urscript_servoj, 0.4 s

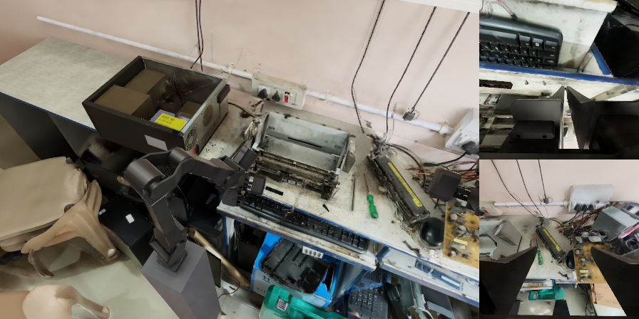R joints -1 69 73 -44 -1 1, 349 -313 297, 77 0 -63, -1 -100 -2, 86. L joints -18 91 36 -4 -14 158, 331 246 19, 55 8 -83, -14 99 0, 2. Camera -191 -3 844, 57 27 -78, 43 -90 -1
servoj([-0.0140, 1.2017, 1.2814, -0.7659, -0.0153, 0.0089]) # right
rq_move(0) # right
servoj([-0.3176, 1.5870, 0.6212, -0.0700, -0.2488, 2.7517]) # left
rq_move(248) # left

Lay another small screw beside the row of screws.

servoj([-0.3187, 1.6033, 0.6143, -0.0483, -0.2557, 2.7522]) # left
rq_move(200) # left
